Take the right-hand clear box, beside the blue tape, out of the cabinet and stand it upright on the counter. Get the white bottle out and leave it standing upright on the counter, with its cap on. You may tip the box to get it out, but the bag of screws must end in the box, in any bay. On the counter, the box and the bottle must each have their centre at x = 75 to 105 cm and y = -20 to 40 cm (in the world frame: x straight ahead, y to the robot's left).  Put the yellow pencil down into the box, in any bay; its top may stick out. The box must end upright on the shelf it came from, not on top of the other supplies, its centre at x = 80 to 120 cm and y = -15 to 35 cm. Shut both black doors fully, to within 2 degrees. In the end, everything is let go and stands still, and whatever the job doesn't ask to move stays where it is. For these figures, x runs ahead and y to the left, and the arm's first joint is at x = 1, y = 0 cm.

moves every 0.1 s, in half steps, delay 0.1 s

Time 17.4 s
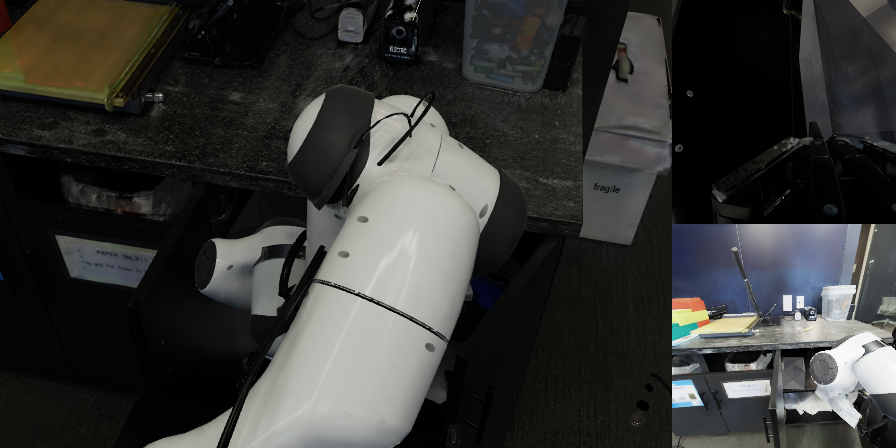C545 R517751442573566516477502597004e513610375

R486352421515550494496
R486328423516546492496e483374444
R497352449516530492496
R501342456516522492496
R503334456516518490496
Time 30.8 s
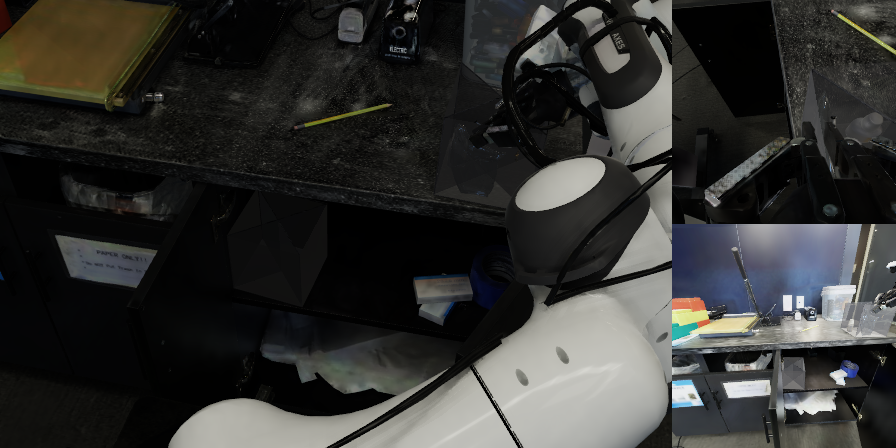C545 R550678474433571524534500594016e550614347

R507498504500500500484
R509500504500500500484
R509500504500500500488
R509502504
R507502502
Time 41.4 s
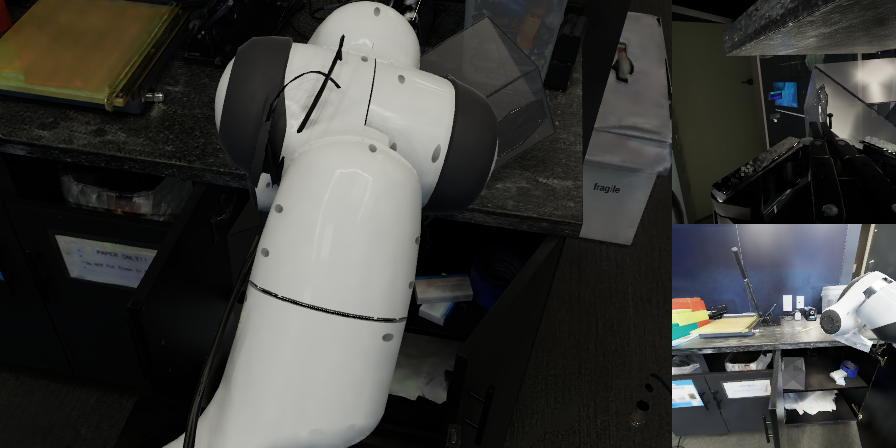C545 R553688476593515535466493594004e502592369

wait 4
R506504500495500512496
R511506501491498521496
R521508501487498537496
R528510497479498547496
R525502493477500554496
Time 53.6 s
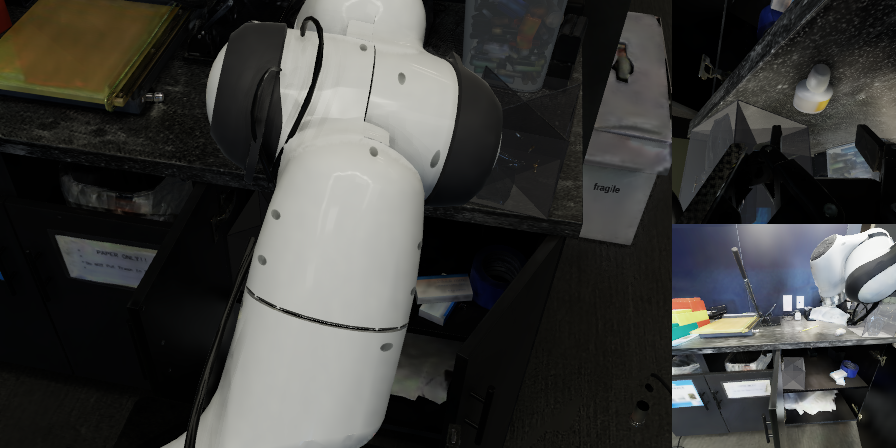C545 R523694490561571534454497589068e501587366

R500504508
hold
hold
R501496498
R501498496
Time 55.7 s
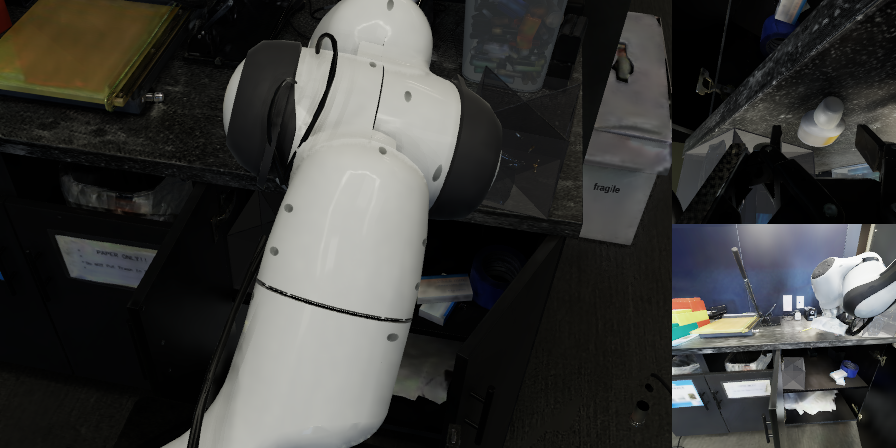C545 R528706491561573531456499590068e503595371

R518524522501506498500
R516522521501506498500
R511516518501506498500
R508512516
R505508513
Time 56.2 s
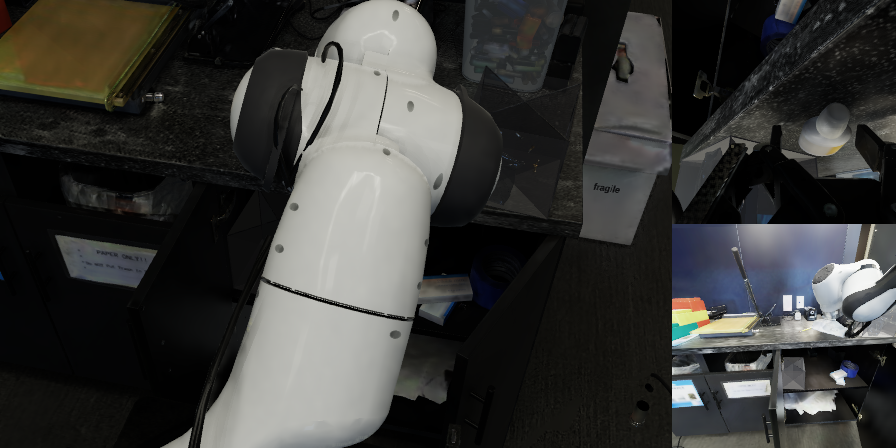C545 R530708492562573530457499590068e504598372

R505506511
R504506509501504496460
R503506510501504496460
R502506508501504496460
R502504506501502498460
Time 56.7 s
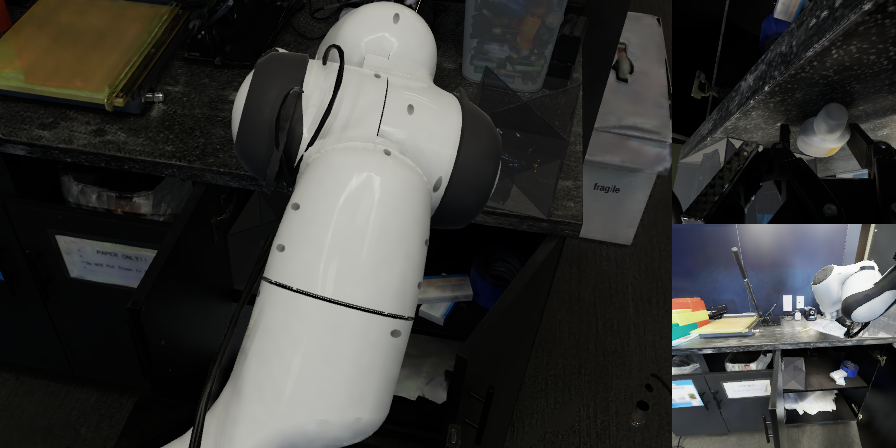C545 R530708493562572530458499591046e504599373

R501502504501502498460
R501500502502502499460
R502500499500502500460
R501500498500500500460
hold
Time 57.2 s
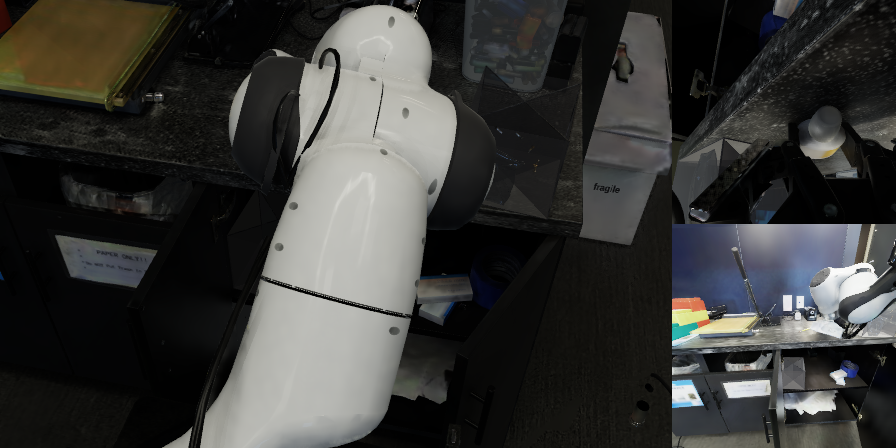C545 R531709494563572530459499591041e503600374

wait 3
R499482496500502500490
R499464496498506499490
R486448502500510506490
R469436506500514515490
R466448503498512515490
R475462498495506512490
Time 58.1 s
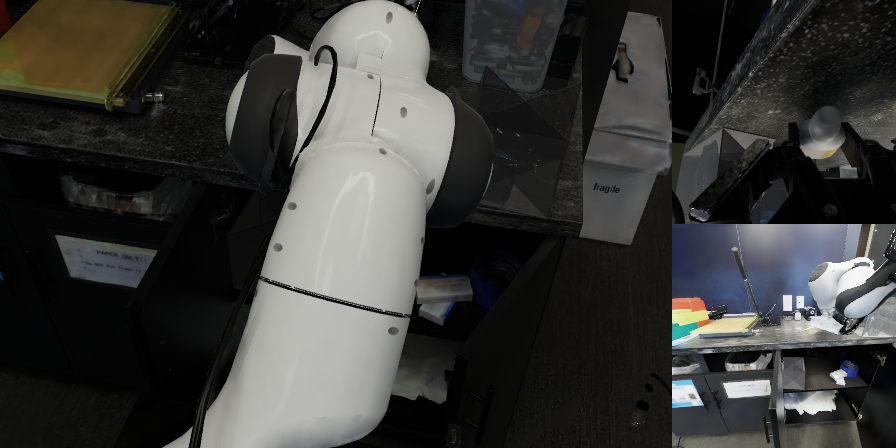C545 R529703495563573527464496593041e503599373

R486480493494502508490
R492492492493500506490
R494494491493498504490
R494494491493498504490
R494492493495498503490
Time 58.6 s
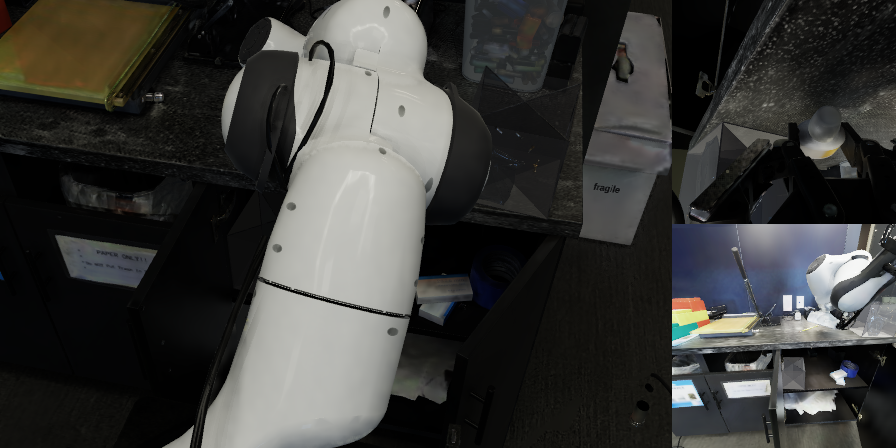C545 R527701495562574526465496594041e502598373

R497490495
R499492496
R501496498
hold
R499502496
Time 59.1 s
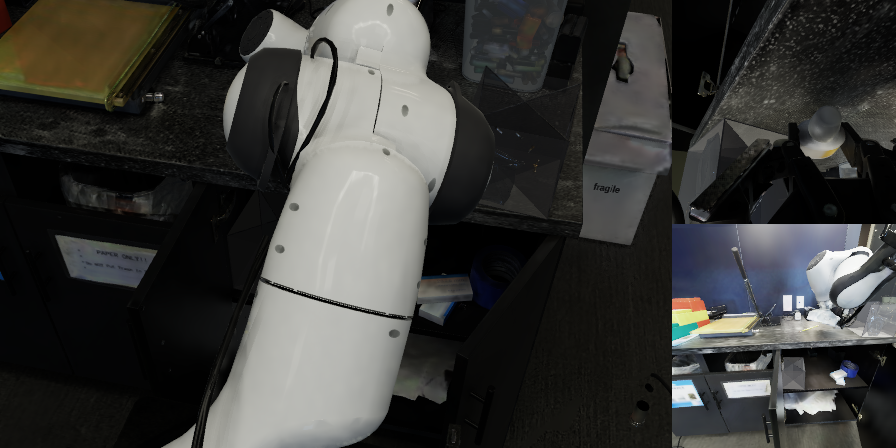C545 R527700495561575525465497594041e503597372

R499504496
R499504496
R499502496
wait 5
R477492508504508515490
R453486517506516531490
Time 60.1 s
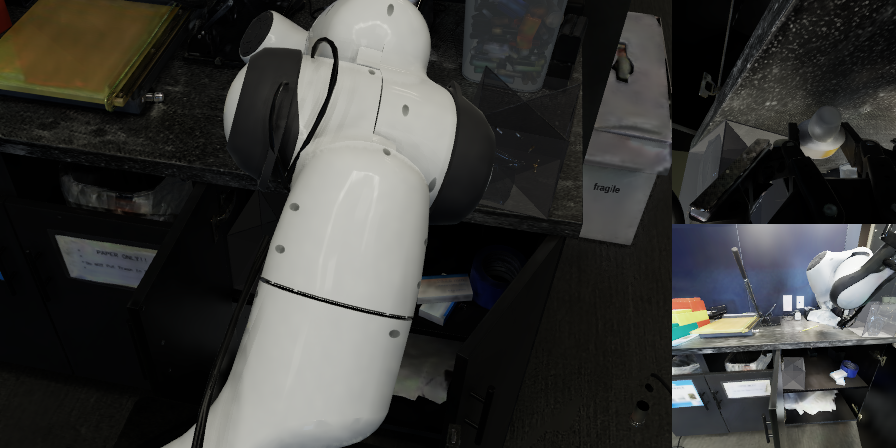C545 R527700494560576524466497594041e503597372

R435480527507520544490
R427474538508522547490
R428476542507520550490
R429480543507520550490
R431486543505522550490
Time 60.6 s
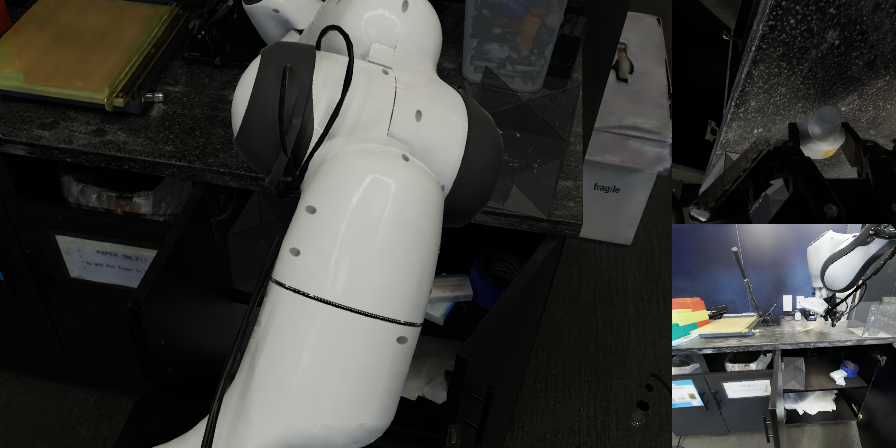C545 R511694497536591522483484597041e505597371

R431490545505522552490
R430494547505522552490
R430496549506524554490
R430496549506524554490
R431498551506526554490
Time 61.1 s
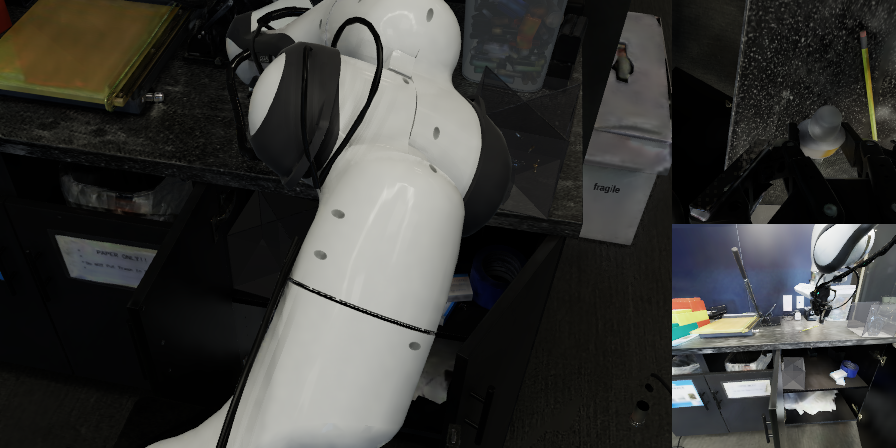C545 R497690502511597521500478598041e507599372

R429502552506526554490
R427508554508528554490
R424514557508532554490
R423520560508534556490e501562527
R423524561506534556490
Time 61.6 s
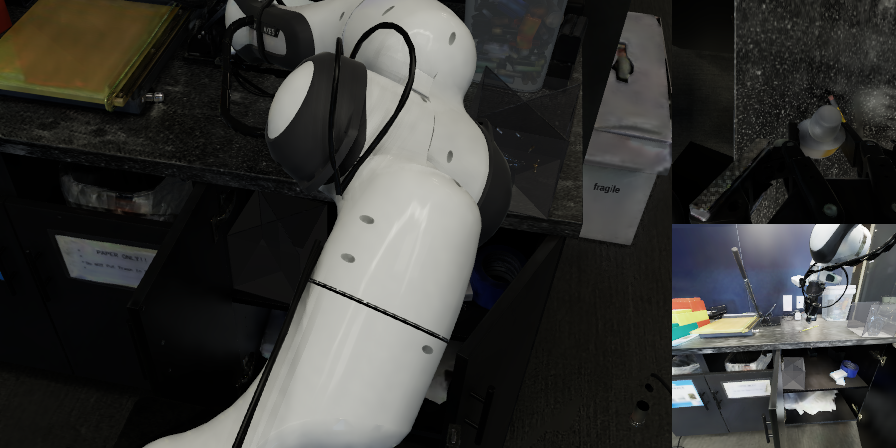C545 R480688507483596524520479596041e510605374

R423524561506536556490
R422522564506536554490
R421522562506536554490
R423522561506536554490
R427524560504536555490
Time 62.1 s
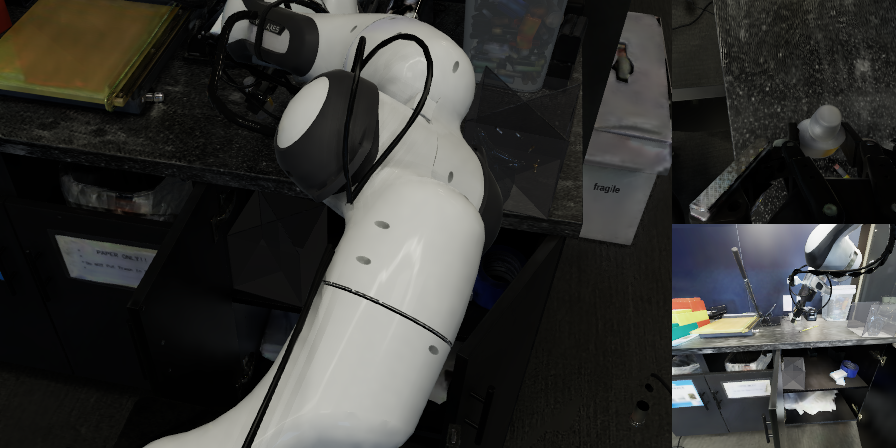C545 R463690513457585531540487591041e510613377

R435524558503536553490
R440526557503534551490
R463538549502530539490
R482550542501524529490
R501560535499518519490
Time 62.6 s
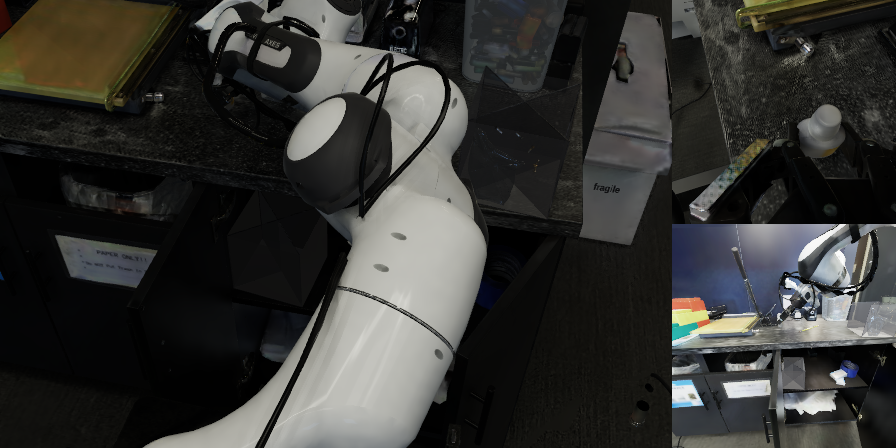C545 R449692518442571539553497585041e510621379

R510564530499516513490
R516560529500514508490e479548514
R515558527501512504490
R515552527501510502490
R517550526502508499490
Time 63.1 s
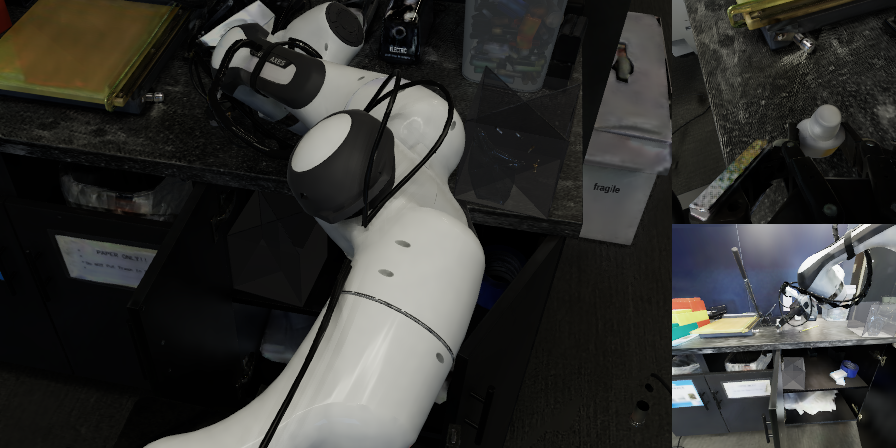C545 R448699519439568540556502583041e510627380

R519542526502508499490
R521536525501508498490
R521532525501508498490
R521530524501508498490
R520530522501508498525
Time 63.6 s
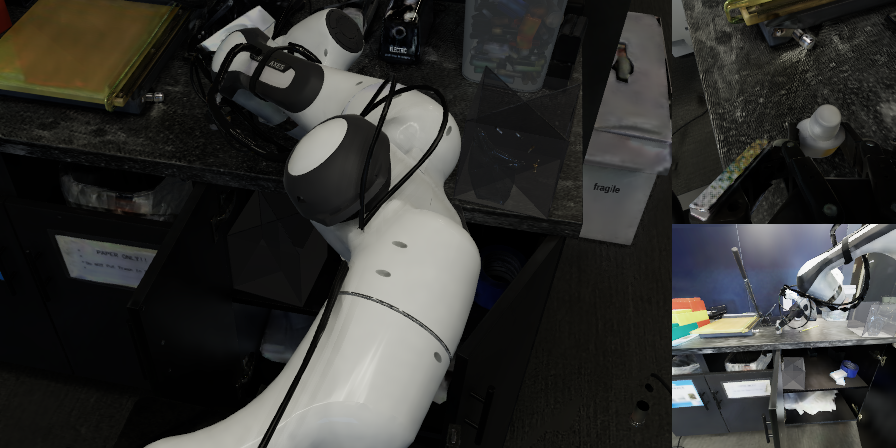C545 R448700519439568540556502583041e509628381

R520532522501508498525
R518526520501508498525
R513516517502506499518
R509506512502504499509
R506498507
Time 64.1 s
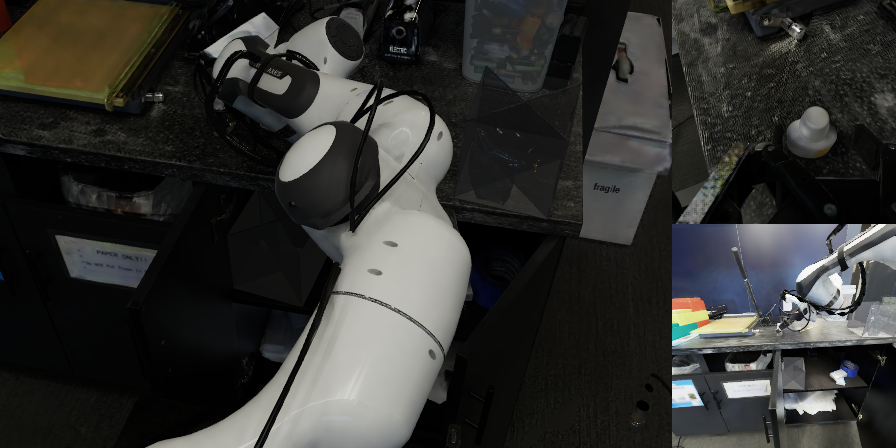C545 R450705522441568543559501581066e507631381

R502496501
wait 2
R499500496
R499500496
R499500496
R506484490
R513470486
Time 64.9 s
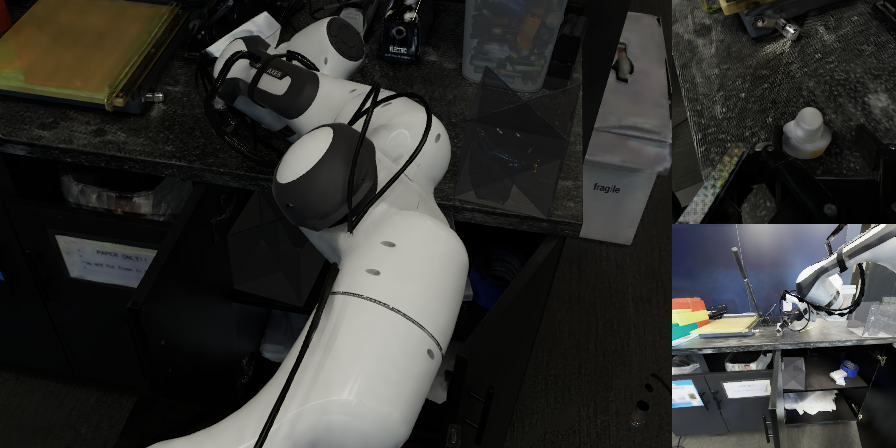C545 R450704522441568543560500580066e507630381

R523452477
R531436467
R526448466
R516464467
R503482470
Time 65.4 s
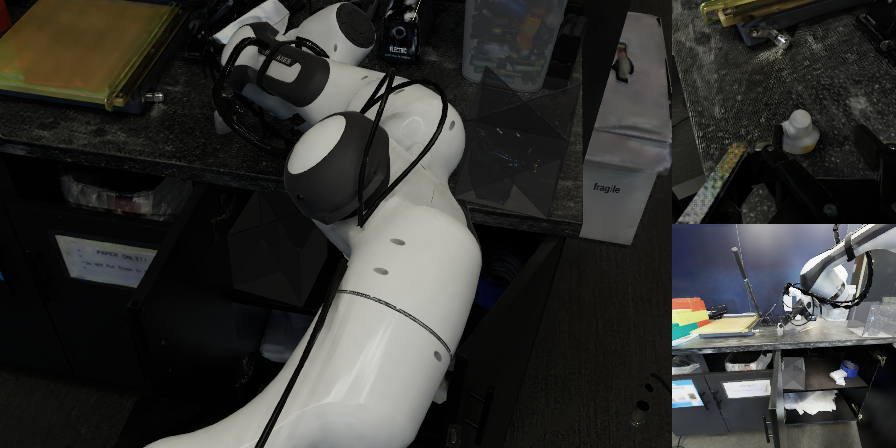C545 R456697522442568545560498580066e510626380

R493494473
R492496477
R495494481
R498490484
R501490489
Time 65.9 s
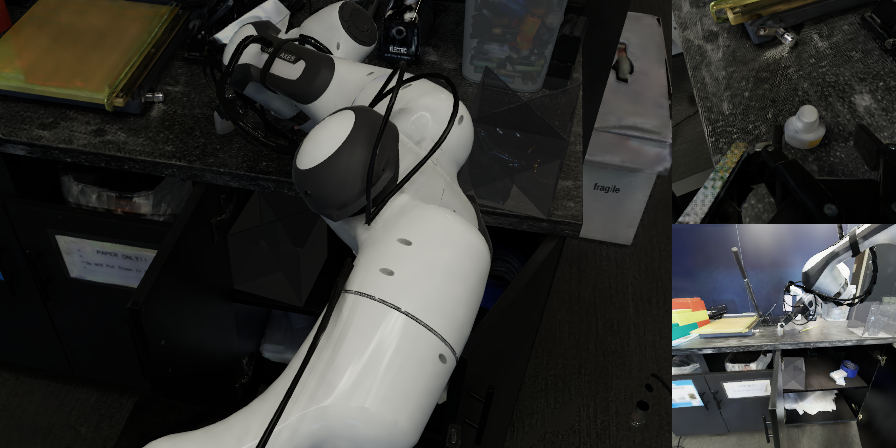C545 R455697519441568543559500581066e512624379

R500494494
hold
hold
hold
R501502504
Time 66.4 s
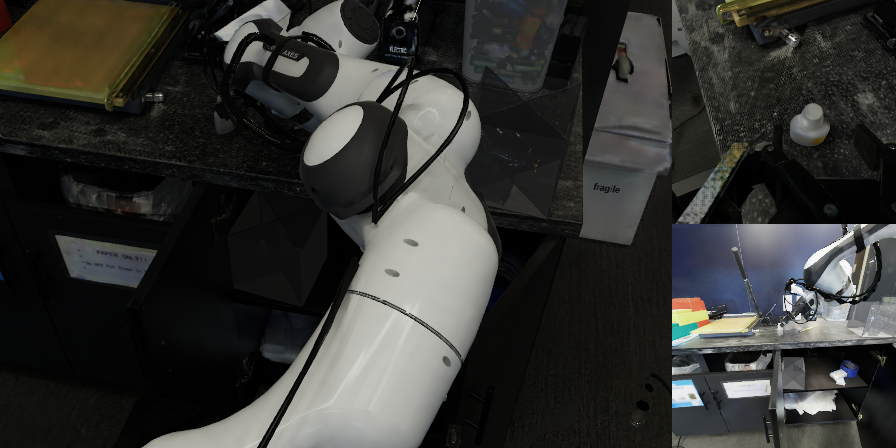C545 R455696518441568543559501581066e514622378

R501502504
R501502504
R501502504
R501502504
R501502504
R501502504
R515490496502492493500
R531478486501486487500
R546480478502474475500
R555486467500464467500
R558494462500456461500
R560504462500454459500
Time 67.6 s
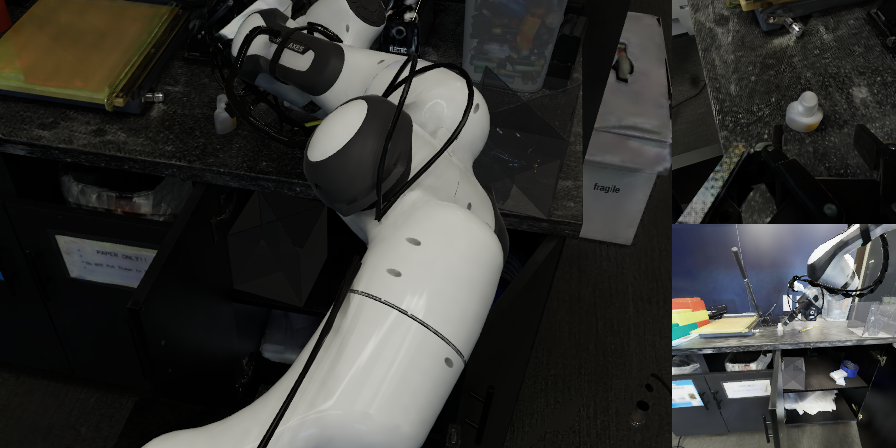C545 R461693515445575537549493587066e514619377

R561508463499454457500
R561510463499454457500
R561508465499454457500
R559508466501454456500
R558506470500454454500
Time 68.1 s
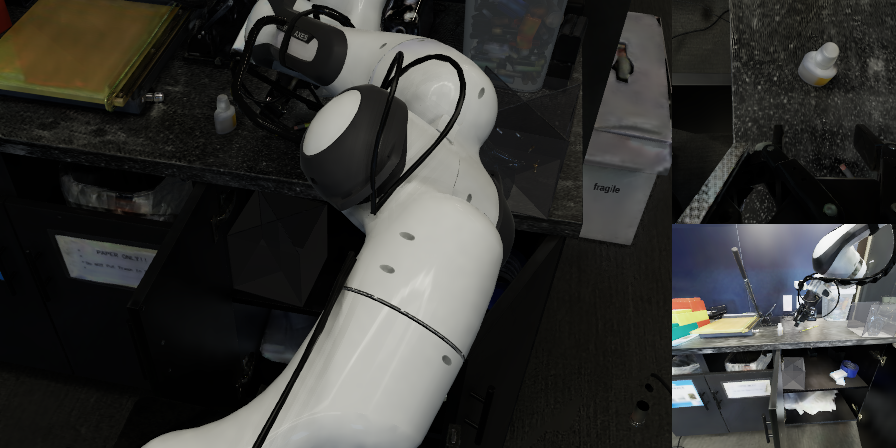C545 R471694509457587525523484596066e514615376

R556506471500452454500
R553504480500452454494
R550502487500454454494
R544502501503454456500
R540502512505454455500
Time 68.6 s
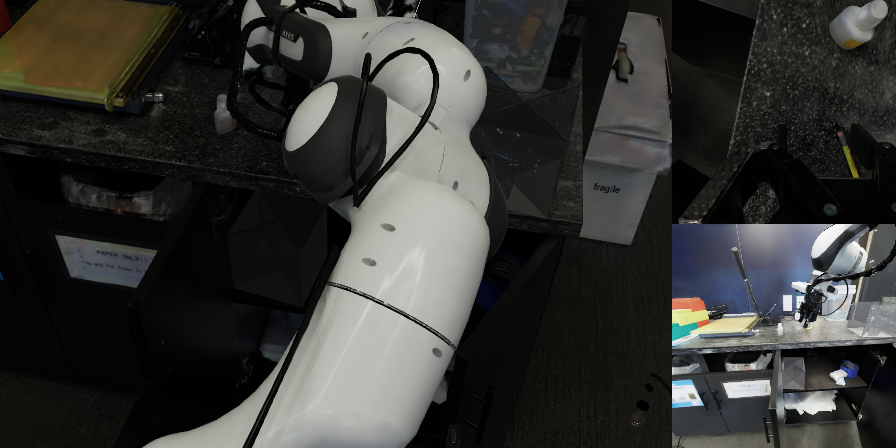C545 R480696506475595518493479598059e510613377

R537502521507454457500
R534504526507454457500
R532504529507454457500
R533504531507456457500
R533506533507456457500
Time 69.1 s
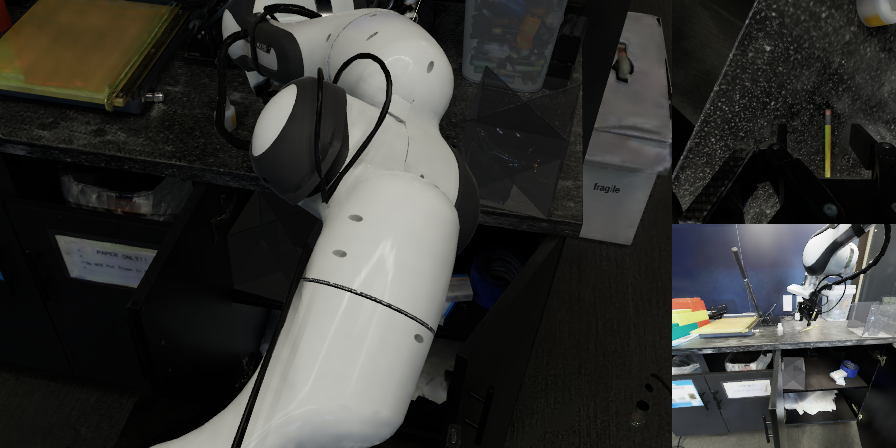C545 R485695511495597522464478591059e504613379

R532508535507456457500
R532510537507456457500
R529512540510454458500
R528512542510454458500
R528514544510454458500e470522510
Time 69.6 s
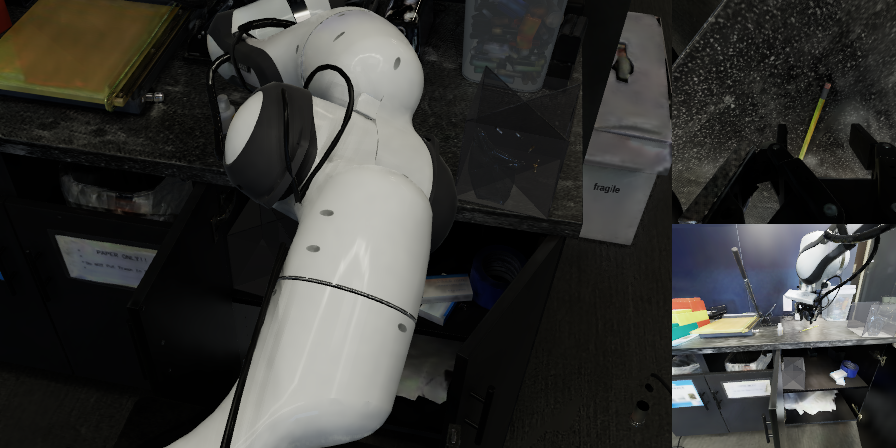C545 R490695517514594530439485578059e499615380

R528512542510456458500
R525510541508458461500
R518506530506466467500
R515506527503470472500
R514508523504472474500
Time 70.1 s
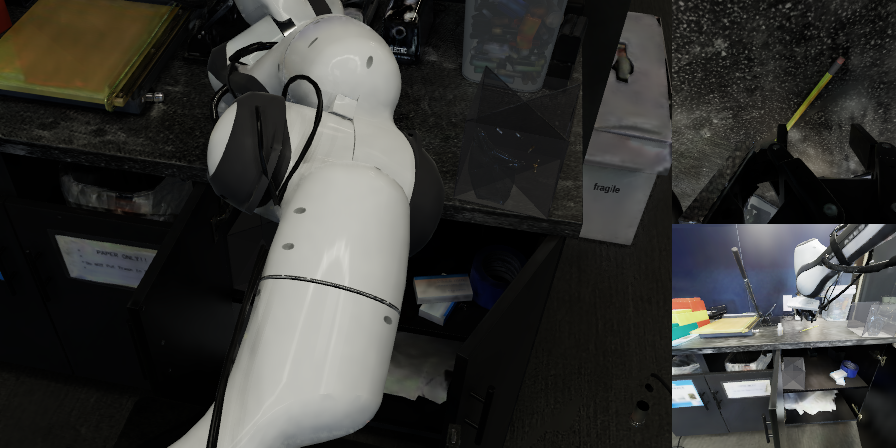C545 R494696523526588539423495563059e496616381

R512510524504472476500
R511512520503474479500
R509512518501476479500
R508512516501476479500
R505512513500482484500
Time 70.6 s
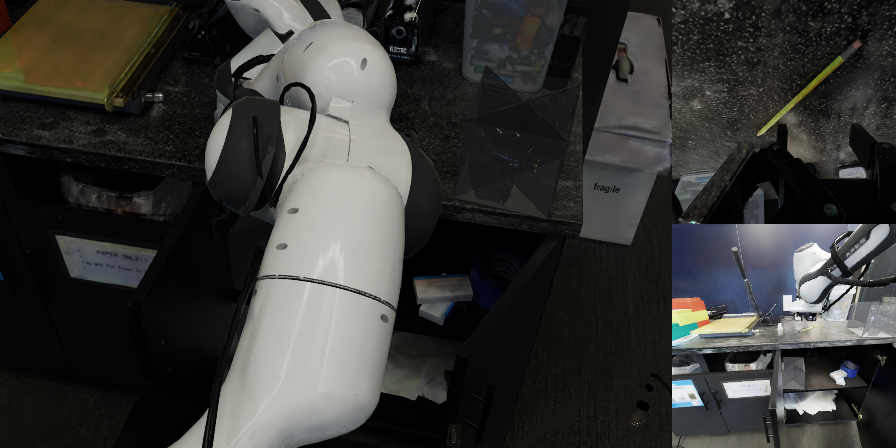C545 R496696526531583546416502554059e495617381

R502512508499486488500
R499510504497490490500
R499510504498490492500
R499510504496490493500
R499510502496492493500
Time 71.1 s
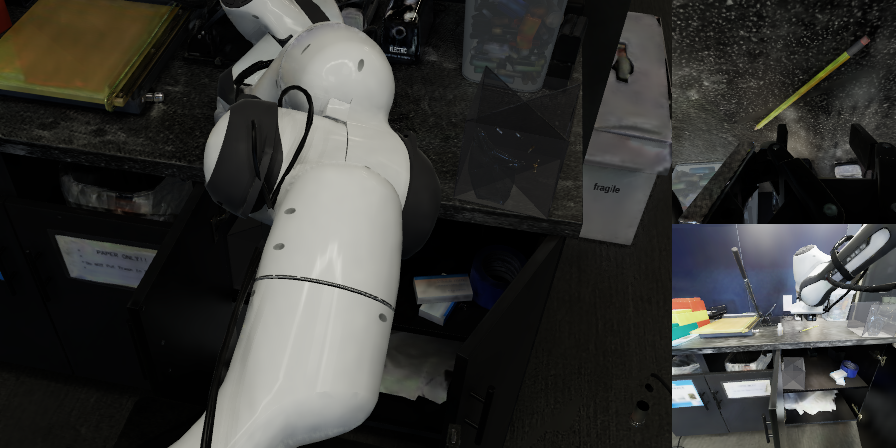C545 R497696527532582547414504551059e495618382

R499508502498494494500
R499506504
R499502504
R501500504
R501498504
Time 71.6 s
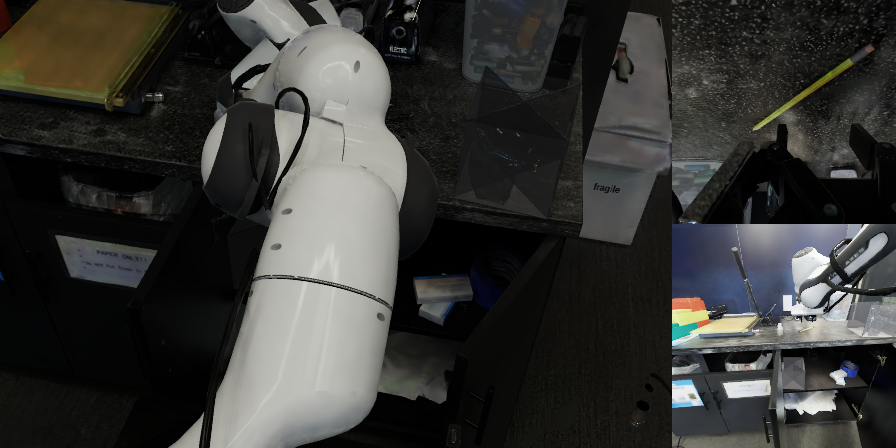C545 R496697527533582547413507549059e495618382

hold
hold
hold
hold
hold
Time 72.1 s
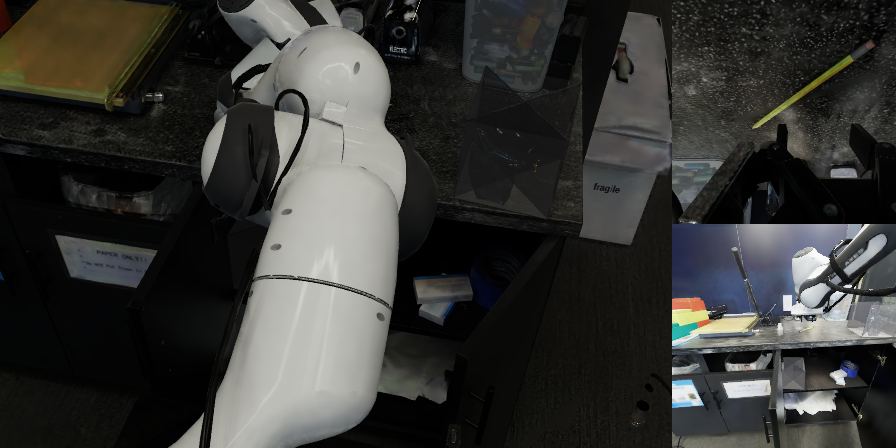C545 R496697527533582548413506549059e494619382

R498518499498502499500
R497536497497506497500
R495552495497508497500
R494560493497512495500
R498552494497512497500
R503538495497514497500
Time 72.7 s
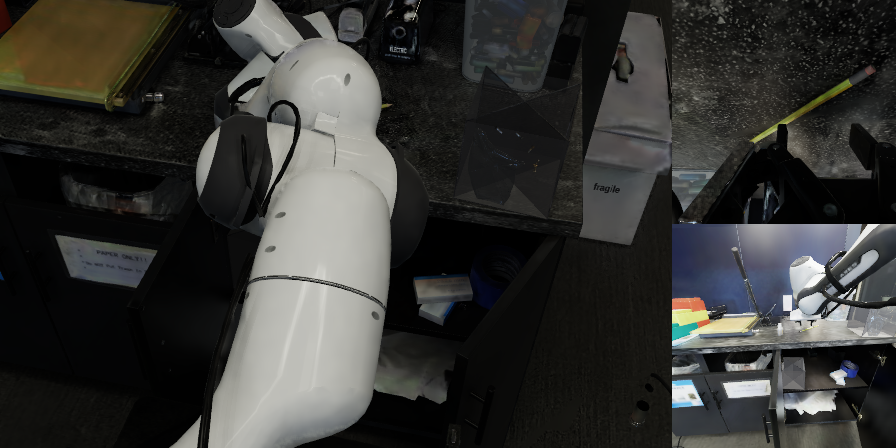C545 R495705527535582546413509549059e492623383

R507526496497514497500
R509520496499514496500
R507512496499512498500
R507508494499510498500
R509506481498510499500
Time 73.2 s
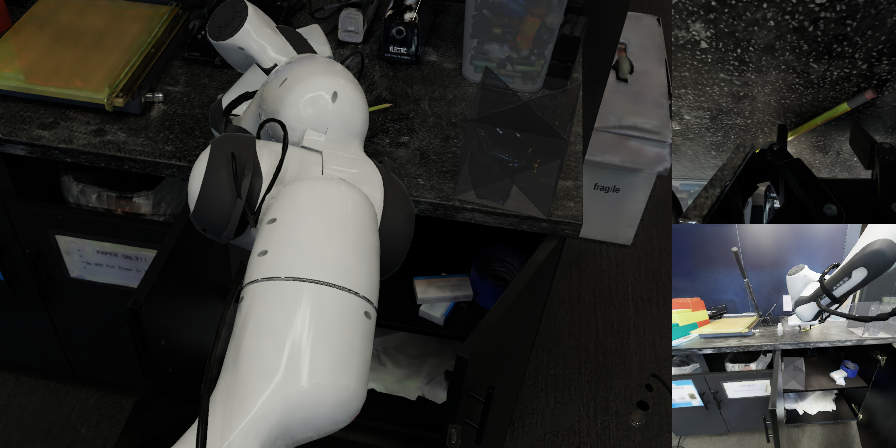C545 R494709527537581545415510551059e490628384

R513506470498510499500
R516506457498508501500
R516506442496508501500
R521506430496506501500
R525506423494506502500
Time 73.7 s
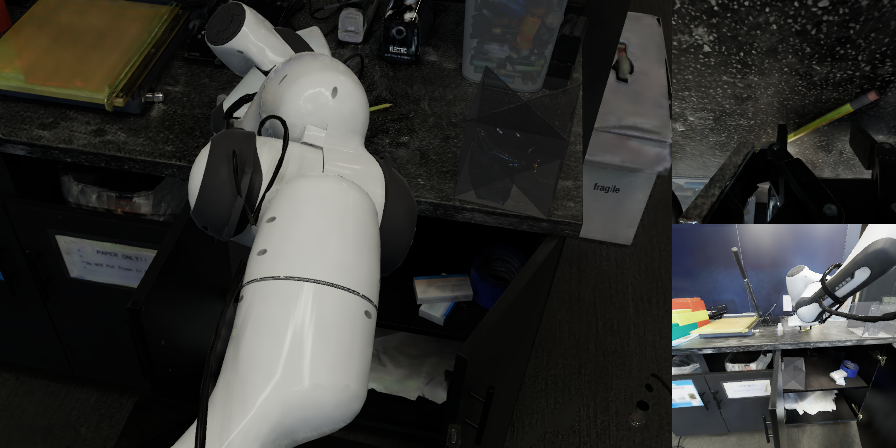C545 R495709526538580546416510553060e491625383

R528506418494506502500
R530506416494506502500
R528506416494506502500
R528506418495506503500
R521506430495504503500
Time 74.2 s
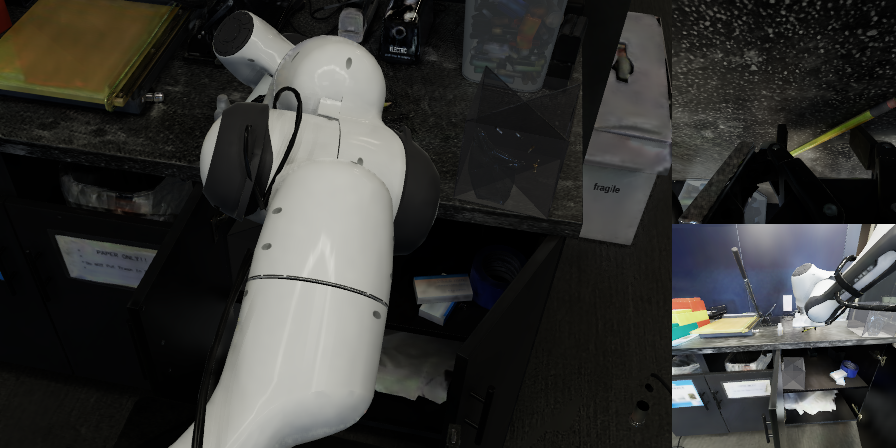C545 R500709518539580545416511553060e495616381

R513506441495504503500
R508506450495504503500
R503506458496504501500
R502506460497506503460
R501506465497506503460
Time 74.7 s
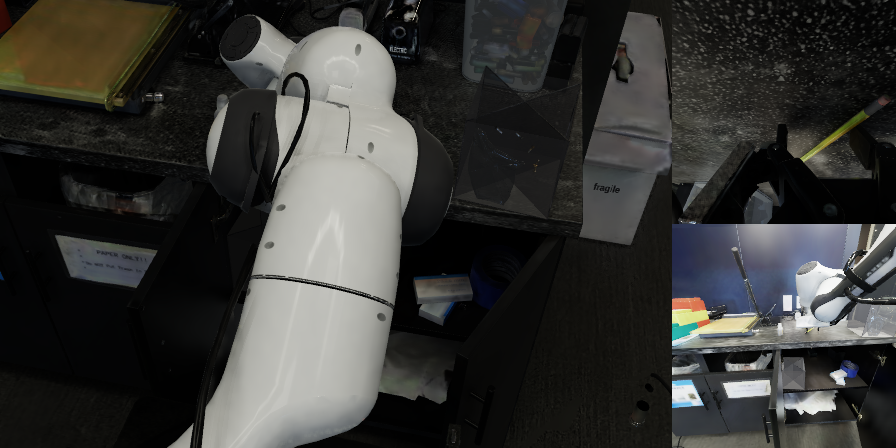C545 R501709516539581545416510554051e497611379

R502506467496504501460
R499510471496502501460
R494512477496500501463
R492512486498500501472
R494510493498498501482
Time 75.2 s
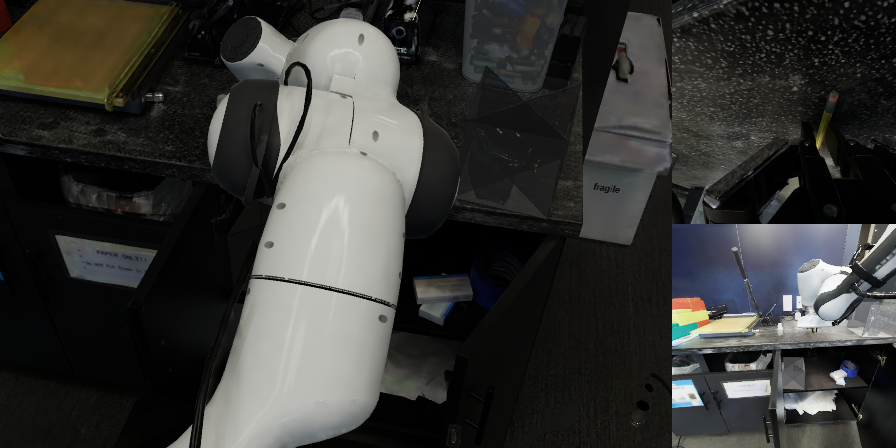C545 R502709512539581543417511555008e498608378

R498508499498498501491
R499508502500500500494
R499508502500500500494
R499508502500500500494
R499508502
R499508502
R499508502
R499508502
R499488502
R499470502
R504440501500506508494
R510410499502512514494
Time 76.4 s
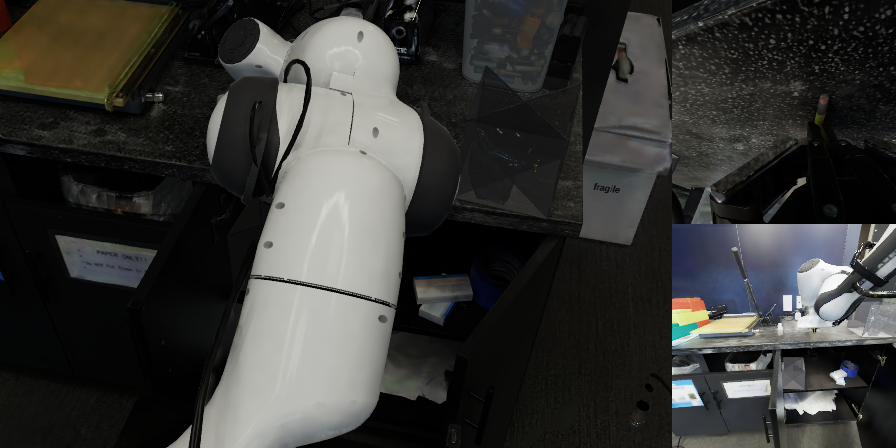C545 R502708511539582543417510555006e498606377

R519390495503522526494
R526380489502528532494
R530386480501532537494
R530392473500532539494
R528398472499532542494
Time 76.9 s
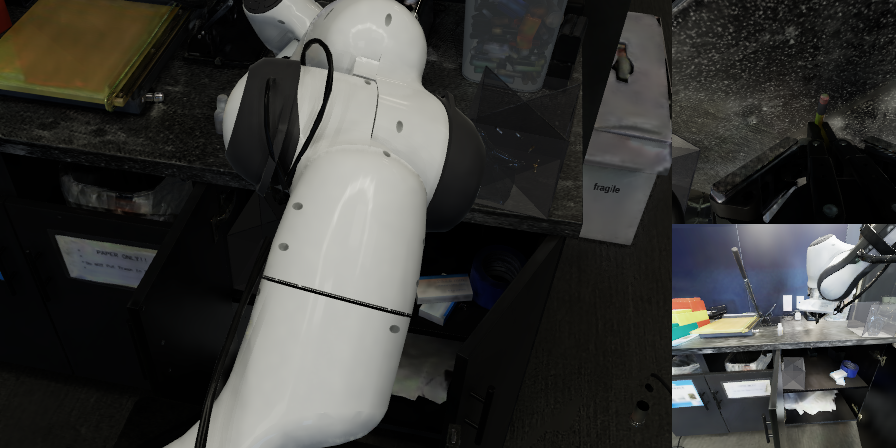C545 R508690512528587541430489571006e504600373

R525398471499532542494
R523398471499532542494e522446459
R522398472500532541494e520448460
R519398470500532541494
R517398471500530541494
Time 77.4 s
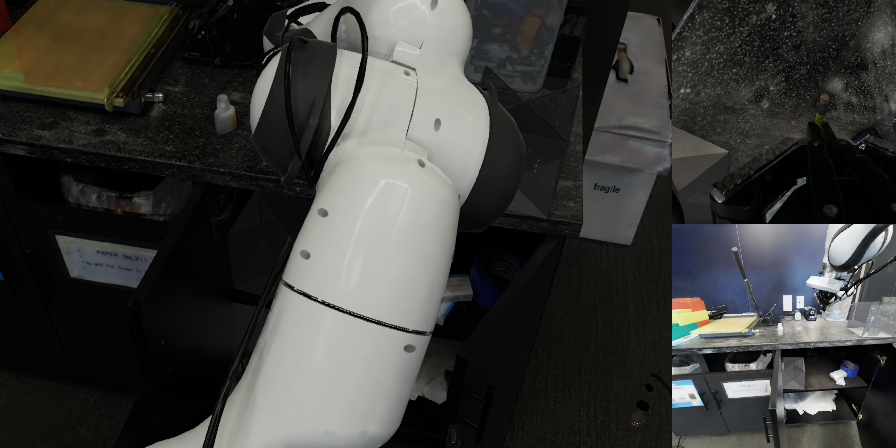C545 R514677511515591540450472582006e509594368

R519398470500532541494
R519398470501534543494
R518398473501534543494
R516396475501534545494
R516394475501534545494
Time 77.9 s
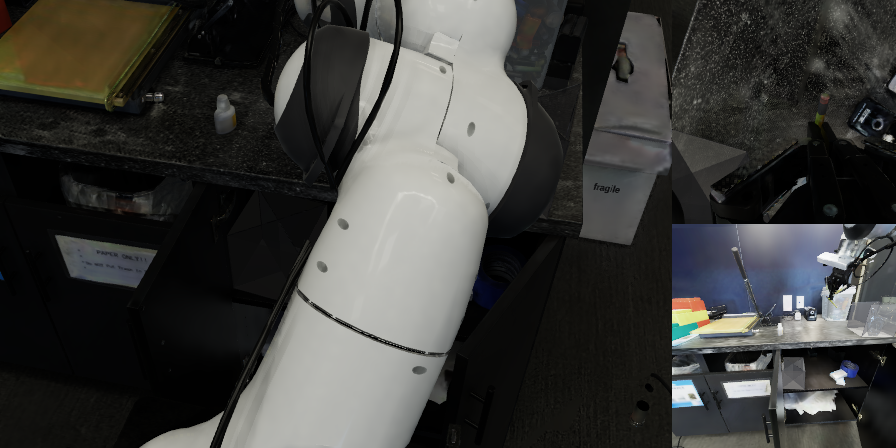C545 R521661508499591541481459589006e514588362

R517392477501534545494
R518390481503534545494
R516390483503534545494
R507414486503524534494
R497438488500512523494
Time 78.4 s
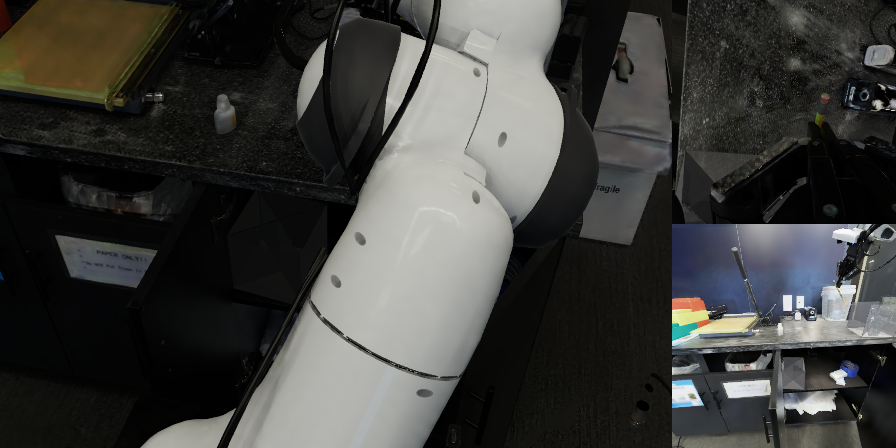C545 R526648506488588546509455589006e517585357

R485458491499504513494
R480466495498500509494
R482468494498498509494
R484468496498498507494
R491470496
